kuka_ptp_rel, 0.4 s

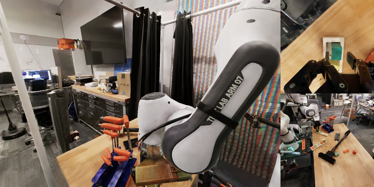R joints -6 -7 41 -157 7 153 67, 335 216 51, 0 0 -100, 64 77 0, 38. Camera 140 457 474, 68 -69 -24, -71 -70 -2

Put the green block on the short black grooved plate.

PTP_REL {A1 -0.96, A2 2.31, A3 0.37, A4 0.00, A5 -3.32, A6 1.89, A7 2.41}
GRIP(38.1)
